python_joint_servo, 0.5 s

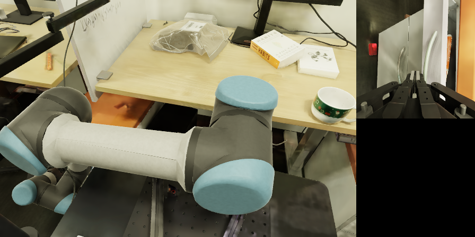R joints -97 8 66 -180 -135 -8, 664 -124 148, 11 -72 -68, -15 -69 71, 1. Camera 82 366 1053, 10 -70 -71, -99 -14 0
arm.servo_j([-1.696, 0.135, 1.157, -3.148, -2.352, -0.143])
arm.gripper.move(0.001)

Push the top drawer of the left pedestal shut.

arm.servo_j([-1.714, 0.143, 1.090, -2.968, -2.434, -0.070])
arm.gripper.move(0.000)
